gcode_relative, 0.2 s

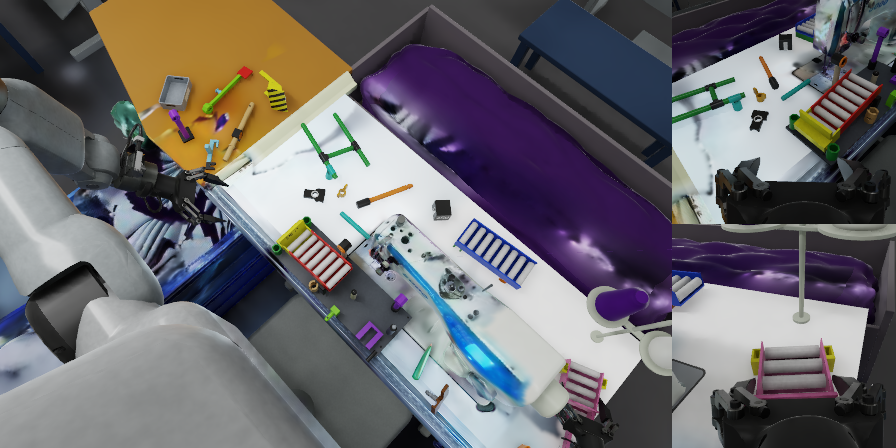R 535 -429 4, 73 33 -60, 40 -91 -1, 88. L 224 428 149, 55 -49 -67, -67 -74 0, 89. Camera 137 -34 1086, 24 25 -94, 73 -69 0

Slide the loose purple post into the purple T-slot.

T1 G91 G1 X1.9 Y1.1 Z-1.6 A0.0 B0.0 C0.0 S89.4
T2 G91 G1 X0.0 Y0.0 Z0.0 A0.0 B0.0 C0.0 S89.4
